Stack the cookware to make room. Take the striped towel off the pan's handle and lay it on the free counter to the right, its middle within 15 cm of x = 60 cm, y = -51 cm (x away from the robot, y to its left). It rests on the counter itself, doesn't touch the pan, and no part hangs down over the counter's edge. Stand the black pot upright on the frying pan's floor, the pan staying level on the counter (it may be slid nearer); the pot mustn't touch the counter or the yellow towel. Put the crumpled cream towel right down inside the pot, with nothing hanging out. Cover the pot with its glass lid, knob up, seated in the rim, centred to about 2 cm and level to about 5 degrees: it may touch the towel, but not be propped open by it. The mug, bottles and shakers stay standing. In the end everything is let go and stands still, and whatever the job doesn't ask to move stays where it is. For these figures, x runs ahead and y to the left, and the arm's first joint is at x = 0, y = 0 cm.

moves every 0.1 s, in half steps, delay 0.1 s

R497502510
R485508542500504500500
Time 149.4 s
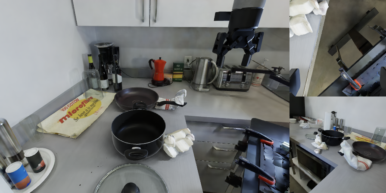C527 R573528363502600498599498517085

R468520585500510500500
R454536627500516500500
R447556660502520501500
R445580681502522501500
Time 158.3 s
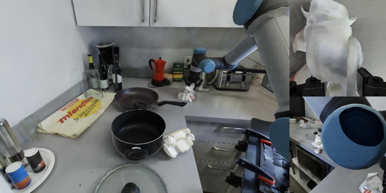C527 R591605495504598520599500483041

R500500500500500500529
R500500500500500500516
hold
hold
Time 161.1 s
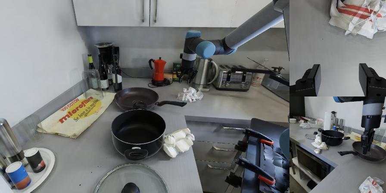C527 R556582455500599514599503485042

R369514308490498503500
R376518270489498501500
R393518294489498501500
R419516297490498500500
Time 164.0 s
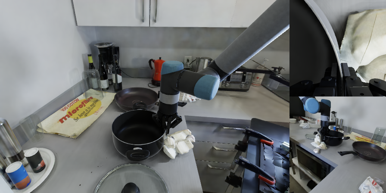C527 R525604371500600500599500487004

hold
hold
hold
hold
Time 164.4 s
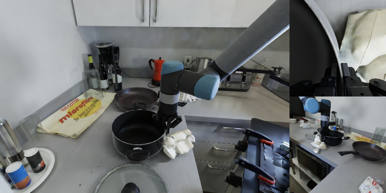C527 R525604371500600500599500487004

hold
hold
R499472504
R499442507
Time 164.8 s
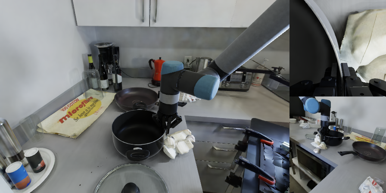C527 R525603371500600500599500487004

R496410530
R492400552
R489404565
R490416561
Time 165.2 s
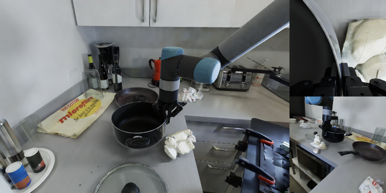C527 R525588377501600499599499487004

R493448538
R495472519
R496490505
R496490505
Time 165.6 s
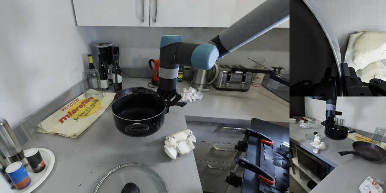C527 R524583381501600499599499487004

R495490503
R495490503
R496492505
R498494503
R498496503
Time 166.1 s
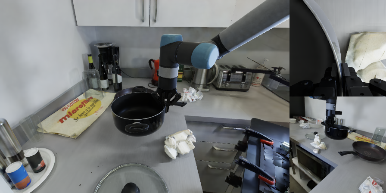C527 R524582382500600500599500487004

hold
hold
R496498512
R484496546500502500496
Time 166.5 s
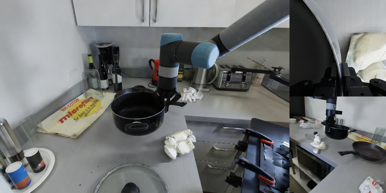C527 R523581383500600500599500487004

R468494595500506500496
R456494644498510499496
R456498680498512499496
R463502703498512499496
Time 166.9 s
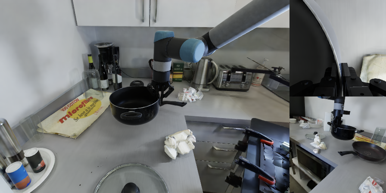C527 R517580405500600500598500482004

R475510713498512499496
R489514712498514499496
R503520695498514499496
R514524668498512499496
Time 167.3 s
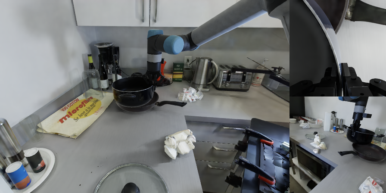C527 R513580443500600500596500474004

R517522629498508499496
R515518581
R508512535
R505510507
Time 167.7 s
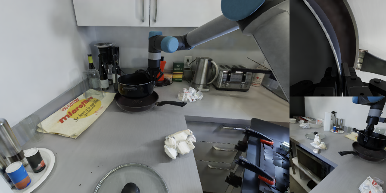C527 R515583460500600500595500470004

R503508500
R501508498
R501508498
R504508498
R501506498
R501504498
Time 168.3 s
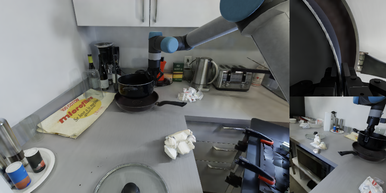C527 R516583460500600500595500470004

hold
hold
hold
R500540500
R500610500
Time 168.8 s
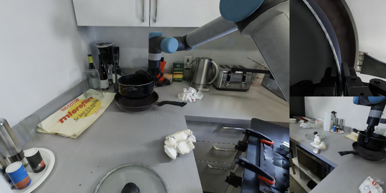C527 R516584460500600499595500470004

R501642498
R502594497
R501530498
hold
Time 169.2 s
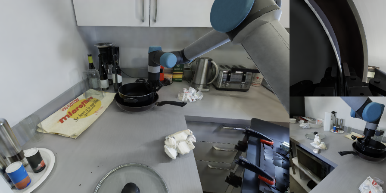C527 R516602460500600499595500470004

hold
hold
hold
R501502498500500500526
R501502498500500500526
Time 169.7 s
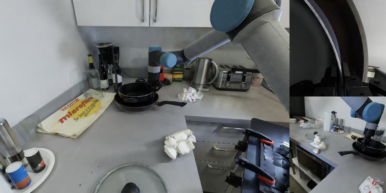C527 R516602460500600499595500470004

R500500500500500500526
R500500500500500500514
hold
hold
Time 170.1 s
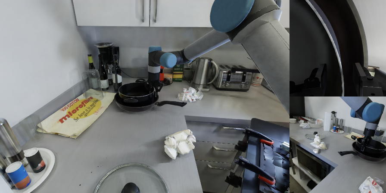C527 R516602460500600499595500470030

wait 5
R500466500
R500434500
R502400481500500500525
R504392460502500501525
R506404441502500501540
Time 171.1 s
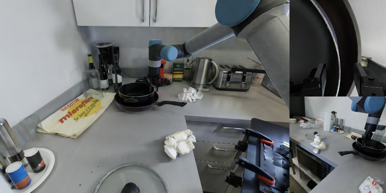C527 R516588457500600499595500470045

R506424435500500500540
R504460457500500500529
R501480480500500500516
hold
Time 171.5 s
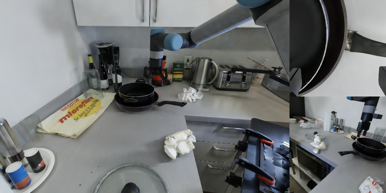C527 R517579449500600500596500470085

hold
hold
hold
R496500486
R487502452500502500500
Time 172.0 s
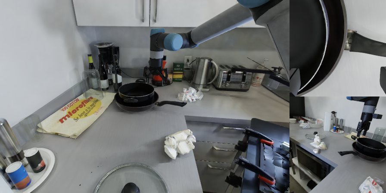C527 R517579449500600500595500470085

R479504398500506500500
R474508346500508500500
R480512304500510500500
R494518277500510500500
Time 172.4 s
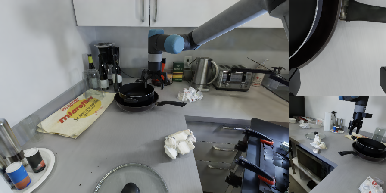C527 R513580425500600499594500466085

R512522261500512500500
R531528256500510500500
R548530264500510500500
R560530287500510500500
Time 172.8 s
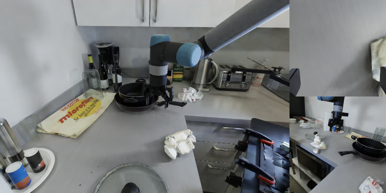C527 R518585381500600499592499460085

R561526321502510501500
R555522364502508501500
R539514416
R519506464
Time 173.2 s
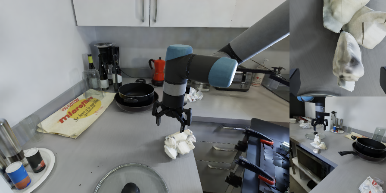C527 R528589355500600500590500455085

R505502491
hold
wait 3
R499528502
R496584502
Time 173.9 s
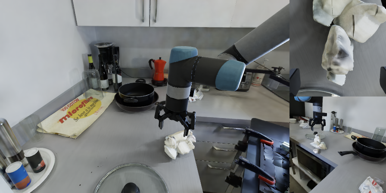C527 R528590354499600500590501455085

R498634499
R504626495
R507568495
R504520498
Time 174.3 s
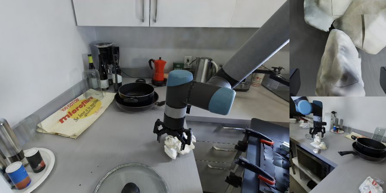C527 R528610353499600500590501455085

hold
hold
hold
hold
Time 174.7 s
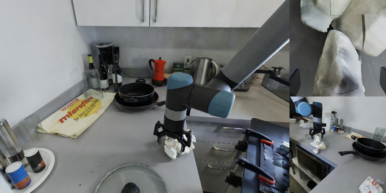C527 R528610353500600500590500455085

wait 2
R501500498498500499460
R501500498498500499460
R500500500500500500460
R499498502502500501460
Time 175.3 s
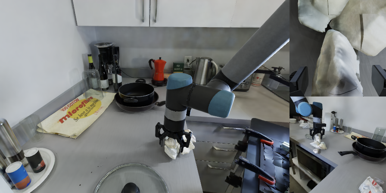C527 R528610353500600500590500455052

R499498502500500500460
R500500500500500500460
R498500499500500500466
R498500499500500500468
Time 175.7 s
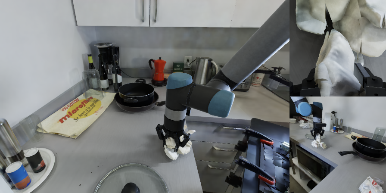C527 R528610353500600500590500455032

R500500500498500499468
R500500500500500500468
hold
hold
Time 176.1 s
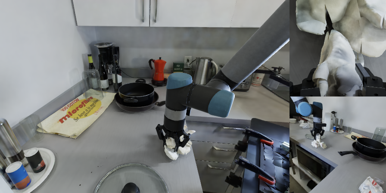C527 R528610353500600500590500455032

hold
hold
R497468507
R493436518
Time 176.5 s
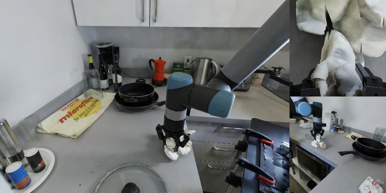C527 R528609353500600500590500455032

R480410548
R471408572
R462410592
R460414598
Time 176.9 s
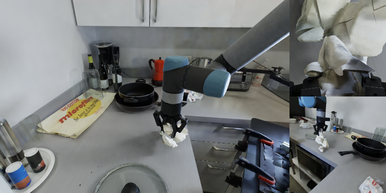C527 R524593364500600500589499455031

R457420602
R459420603
R459420603
R460422601
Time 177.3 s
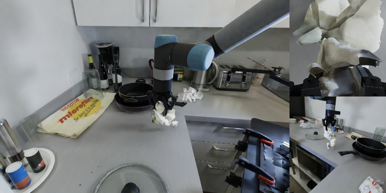C527 R517579382500600500589500455031

R460422601
R460424601
R459422603
R459424603
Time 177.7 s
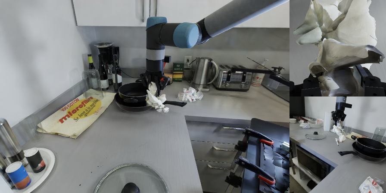C527 R510565400500600500589500455031

R460424601
R460424601
R460424601
R462426602
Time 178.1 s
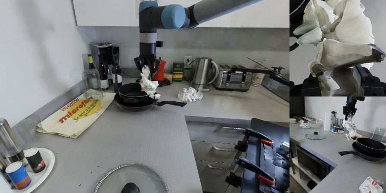C527 R502552418500600500589500455030

R465434592
R469442580
R481466546
R493486522
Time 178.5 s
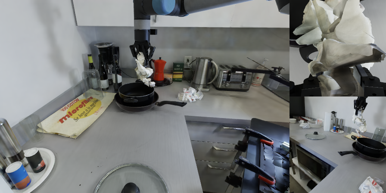C527 R497541432500600500589500455030

hold
hold
hold
hold
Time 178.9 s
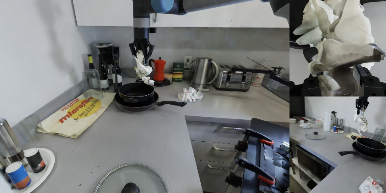C527 R497541432500600500590500455030

R491516518
R470556563
R444614619
R432668656
R439694656
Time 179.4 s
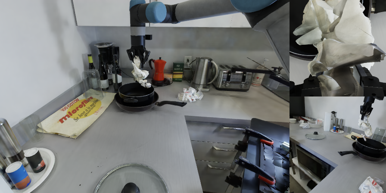C527 R489558449500600500590500455030

R458688630
R475634585
R490566538
R497516510
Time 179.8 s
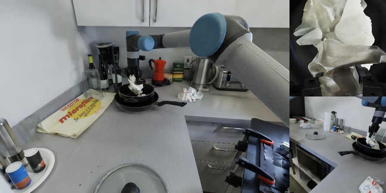C527 R483584467500600500590500455029

hold
hold
hold
hold
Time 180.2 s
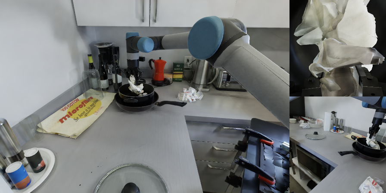C527 R483584467500600500590500455029

hold
R491540485
R475616454
R470648438
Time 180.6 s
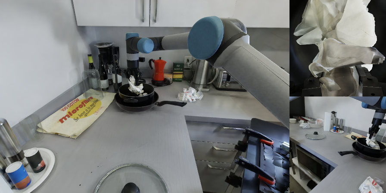C527 R481591465500600500590500455029

R482602455
R495536483
R501508496
R501506496
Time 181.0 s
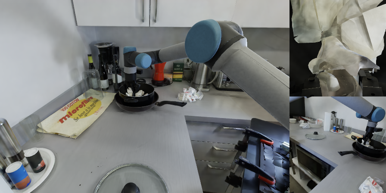C527 R479603459500600500590501456029

R502506497
R501504498
R501504498
hold
